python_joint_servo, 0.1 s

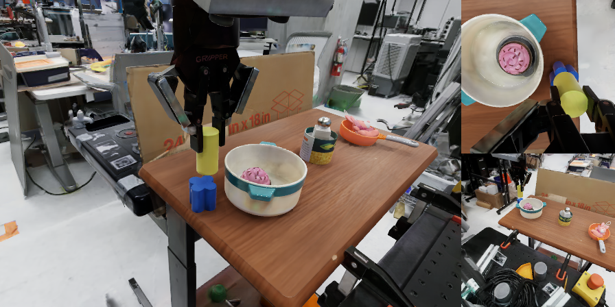R joints 15 22 11 -117 -7 136 30, 531 254 112, -3 -1 -100, 0 100 -1, 30. Camera 268 428 264, 68 -55 -48, -60 -79 6
arm.servo_j([0.254, 0.384, 0.198, -2.037, -0.120, 2.368, 0.525])
arm.gripper.move(0.030)

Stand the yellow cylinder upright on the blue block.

arm.servo_j([0.255, 0.400, 0.196, -2.055, -0.125, 2.428, 0.529])
arm.gripper.move(0.000)
